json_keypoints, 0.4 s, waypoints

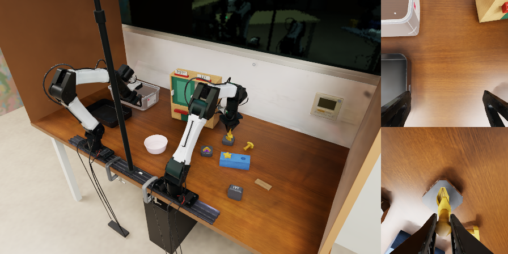R 457 -259 87, 8 5 -100, 87 -49 4, 18. L 290 247 163, 50 1 -87, 0 -100 -1, 87. Camera -598 -742 901, 67 47 -57, 57 -82 -1
{"right": {"points": [446.9, -265.8, 206.4, 440.0, -250.0, 86.1, 473.1, -268.7, 87.8]}, "left": {"points": [230.4, 246.2, 266.7, 290.4, 193.7, 162.2, 290.1, 301.1, 163.2]}}

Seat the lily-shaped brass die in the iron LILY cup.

{"right": {"points": [452.4, -263.8, 197.8, 449.9, -251.9, 78.0, 467.3, -261.9, 78.3]}, "left": {"points": [230.3, 246.4, 266.8, 290.5, 194.0, 162.4, 290.0, 301.1, 163.4]}}
